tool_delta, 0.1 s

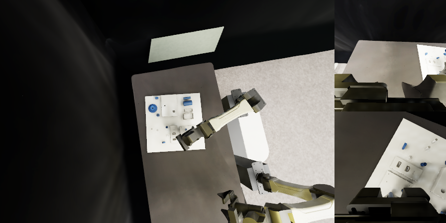R 137 998 8, -31 93 -21, -53 1 85, 13. L 258 835 -322, -73 67 -13, -19 -2 98, 73. Camera 1058, -1 99 16, 100 1 0

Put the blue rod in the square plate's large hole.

R491500499500495500487 L500500500500500500500
